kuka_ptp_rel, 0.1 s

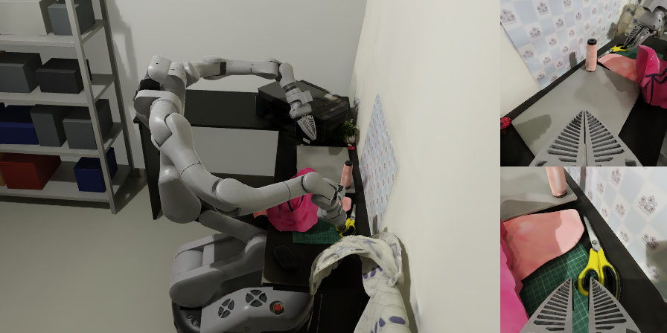R joints -38 -49 -51 -85 23 -45 50, 371 -170 26, 29 46 -84, 86 -52 0, 27. L joints 52 74 33 -86 -39 26 -60, 336 318 134, 39 -58 -71, -83 -56 0, 0. Base. Camera 6 -1528 1236, 2 83 -56, 100 -2 0

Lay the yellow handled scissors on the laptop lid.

R: PTP_REL {A1 -0.08, A2 0.11, A3 -0.04, A4 0.19, A5 -0.03, A6 0.22, A7 -0.06}
R: GRIP(27.2)
